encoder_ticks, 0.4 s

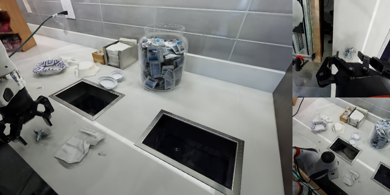R joints -18 -18 -7 -173 -4 155 59, 280 -123 17, 0 0 -100, 99 16 0, 78. Camera 245 -575 381, 64 46 -61, 58 -82 -1
1841,1842,1968,81,1998,3817,2722,78

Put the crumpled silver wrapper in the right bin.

1839,1849,1968,87,2000,3817,2718,78
